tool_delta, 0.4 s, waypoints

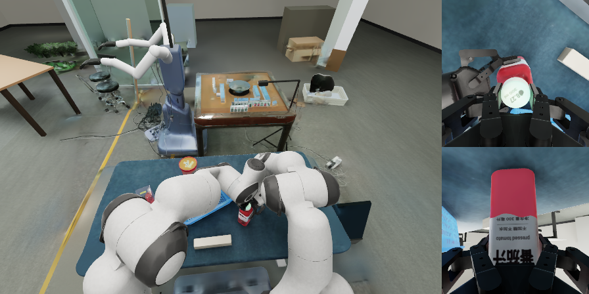R 128 969 450, -61 44 -66, 73 -1 -68, 56. L 127 885 449, -1 100 0, -80 -1 -60, 36. Camera 1063, 0 72 70, 100 0 0

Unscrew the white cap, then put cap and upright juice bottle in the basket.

R500500500500500500460 L499501498500501400464
